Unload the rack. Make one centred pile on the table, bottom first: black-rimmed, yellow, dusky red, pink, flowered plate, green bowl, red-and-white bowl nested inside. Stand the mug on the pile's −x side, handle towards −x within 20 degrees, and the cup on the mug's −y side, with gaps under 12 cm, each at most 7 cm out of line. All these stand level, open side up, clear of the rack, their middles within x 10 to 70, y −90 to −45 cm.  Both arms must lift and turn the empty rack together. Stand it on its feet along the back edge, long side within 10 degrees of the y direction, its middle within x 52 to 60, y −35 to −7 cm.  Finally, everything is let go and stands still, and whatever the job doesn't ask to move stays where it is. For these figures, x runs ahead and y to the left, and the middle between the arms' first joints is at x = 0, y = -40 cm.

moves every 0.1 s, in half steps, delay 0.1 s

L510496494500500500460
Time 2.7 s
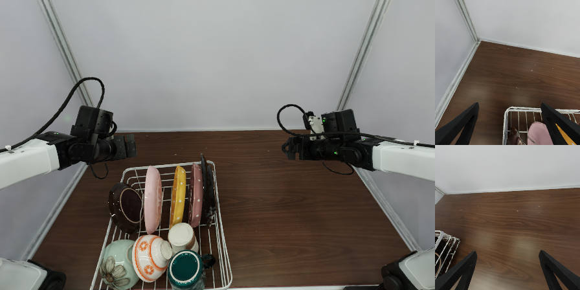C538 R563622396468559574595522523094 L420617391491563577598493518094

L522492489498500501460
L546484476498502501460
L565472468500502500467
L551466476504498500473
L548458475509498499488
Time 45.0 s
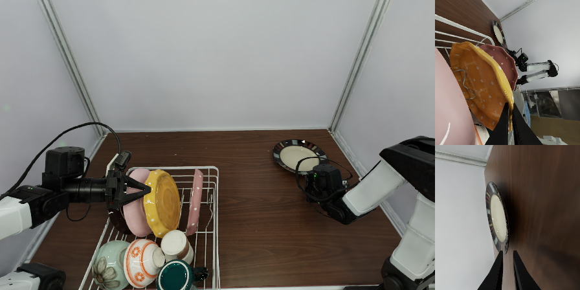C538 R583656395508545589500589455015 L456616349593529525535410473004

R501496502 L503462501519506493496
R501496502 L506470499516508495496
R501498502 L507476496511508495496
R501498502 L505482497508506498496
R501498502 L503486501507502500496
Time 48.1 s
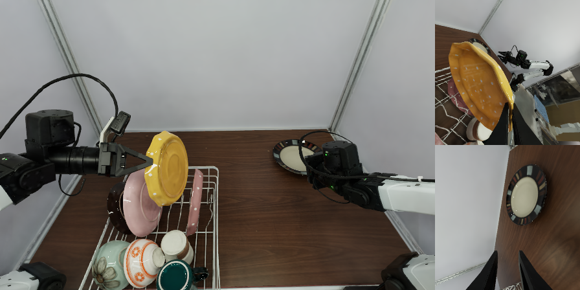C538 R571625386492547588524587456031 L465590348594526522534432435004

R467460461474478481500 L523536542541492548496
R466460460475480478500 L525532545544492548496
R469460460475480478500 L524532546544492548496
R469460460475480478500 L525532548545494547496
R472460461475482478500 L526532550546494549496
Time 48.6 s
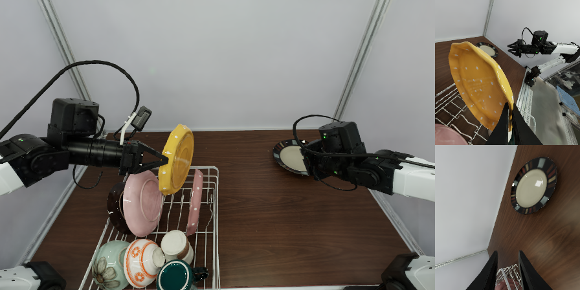C538 R563613382486554583537581454031 L473591351588540526542459419004

R472460461475484478500 L527532552546494549496
R468466463474484476500 L528530551549494550496
R469472465473484474500 L528528551549494550496
R472476466473486472500 L527526552551494549496
R471476464475486471500 L528524553551494549496
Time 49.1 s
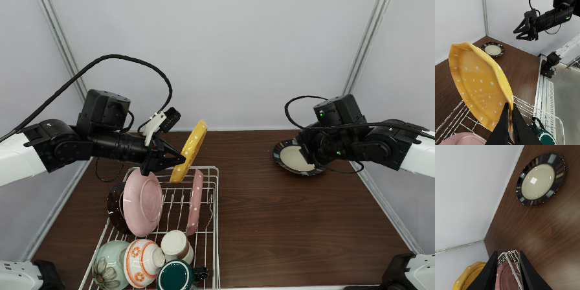C538 R555600377481561577548574453031 L482594355579553531542490410004

R469474465476486472500 L528522553552494548496
R469476465478486471500 L528522551554494549496
R468478466478488471500 L527520549554494549496
R466482464480486470500 L526520547554494549496
R464486464480486470500 L525518548555492548496
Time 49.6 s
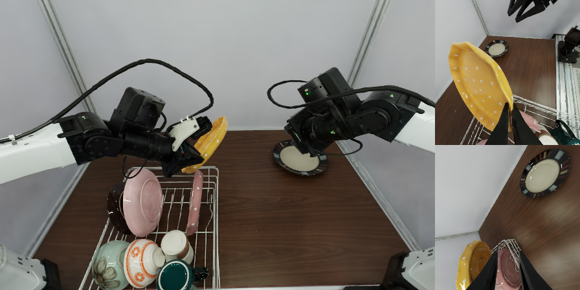C538 R544590372479568570560566454031 L493597357570560539532522408004

R465492463481486469500 L524518546555492548496
R464494461482486471500 L523518545555492548496
R481504469486492473500 L505510544546488537496
R487508471487492475500 L502508541546488537496
R491510473488494477500 L499506540545486536496
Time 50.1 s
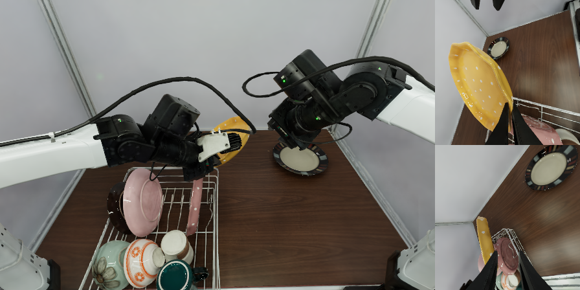C538 R535585367478574564570557457031 L502601358561564547517547413004

R491508477490494480500 L498502543543484532496
R488508477491494482500 L500504538543486532496
R492512479491496482500 L496504535543486532496
R491510482492496484500 L493500539542486531496
R496510486493498485500 L492494540538484524496
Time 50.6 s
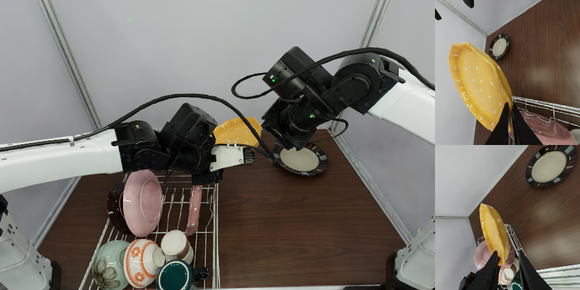C538 R530583363478577561575553460031 L507604357555564553504562422004

R500512488493498485500 L487492541536484520496
R500512488494498487500 L484492540538482519496
R496510486494498487500 L487490541539484521496
R494512487494498487500 L488490538538484519496
R495512489494498487500 L486492539534484517496
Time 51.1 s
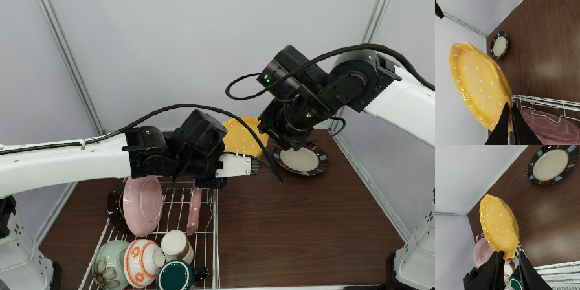C538 R528583361478578559577551462031 L509606357552564557493570429004

R502514492494500487500 L482488539529480513496
R506514494495500489500 L480484540526478508496
R507514496495502489500 L477484540524476504496
R507512496497502490500 L479482539523476503496
R507512496497502490500 L478484537521476504496
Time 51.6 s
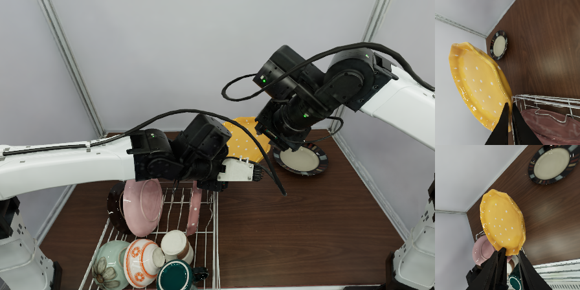C538 R527583361478578558578550462031 L510606358551563559489572432004

R507512496497502490500 L478486537521476504496
R506512499497502490500 L477488535519476505496
R504510500499502494500 L478490532516478504496
R504506500 L479492527514480503496
R504500500 L480496521510484505496
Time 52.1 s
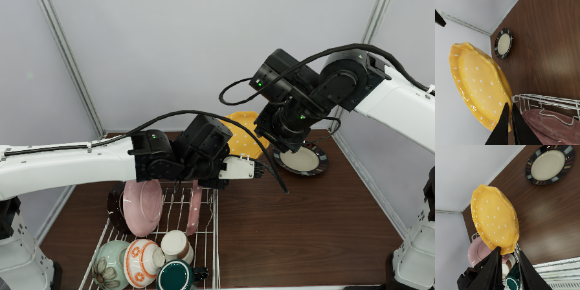C538 R528584360482580557580546462031 L509604360548559564492576436004

L482498516508488505496
L486502511505490504496
L490502506502494503496
L492504502
L497504499
